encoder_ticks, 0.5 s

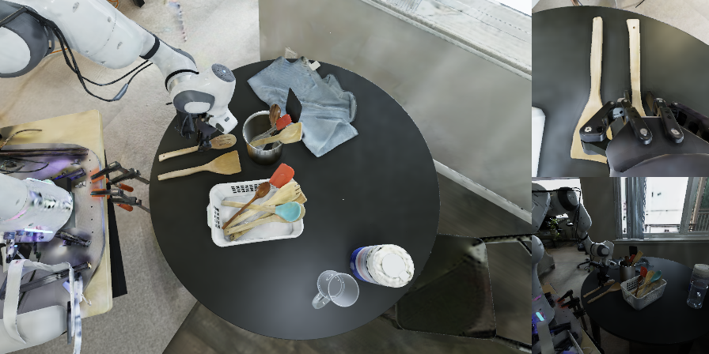R joints 35 51 -14 -107 18 130 10, 448 166 23, -43 -13 -89, -1 99 -14, 37. Camera 593 -284 938, 7 28 -96, 97 -23 0
2444,2629,1885,831,2256,3523,2165,37

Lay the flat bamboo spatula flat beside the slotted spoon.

2472,2461,1836,684,2243,3618,2173,53
